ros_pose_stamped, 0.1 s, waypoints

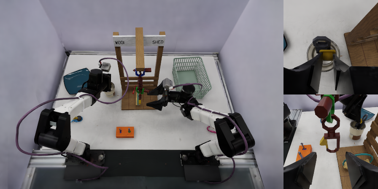R 256 -33 206, 8 100 0, 100 -8 -1, 55. L 400 204 128, 81 -19 -55, -20 -98 4, 18. Camera -165 14 956, 51 -1 -86, 0 -100 1
right_pose: {position: {x: 0.2560, y: -0.0326, z: 0.2055}, orientation: {x: -0.523, y: -0.476, z: -0.517, w: 0.482}}
right_gripper: {position: 0.0554}
left_pose: {position: {x: 0.4002, y: 0.2038, z: 0.1276}, orientation: {x: 0.878, y: -0.077, z: 0.468, w: 0.065}}
left_gripper: {position: 0.0185}

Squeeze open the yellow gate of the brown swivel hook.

right_pose: {position: {x: 0.2560, y: -0.0326, z: 0.2055}, orientation: {x: -0.524, y: -0.476, z: -0.515, w: 0.483}}
right_gripper: {position: 0.0560}
left_pose: {position: {x: 0.3982, y: 0.2035, z: 0.1228}, orientation: {x: 0.876, y: -0.083, z: 0.471, w: 0.065}}
left_gripper: {position: 0.0000}
